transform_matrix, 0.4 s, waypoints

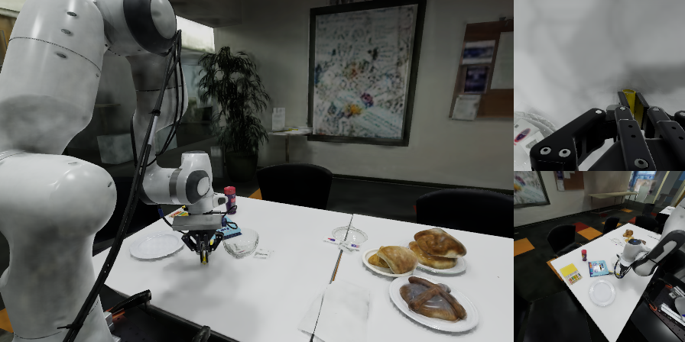R 418 128 17, -3 -3 -100, -55 84 -1, 14. Camera -106 -463 529, 78 56 -28, 58 -82 -3
matrix: -0.835 -0.550 -0.026 0.418 -0.549 0.835 -0.029 0.128 0.038 -0.010 -0.999 0.017; gripper: 0.014

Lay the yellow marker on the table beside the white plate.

matrix: -0.910 -0.414 -0.038 0.342 -0.413 0.910 -0.016 0.121 0.041 0.001 -0.999 0.059; gripper: 0.000
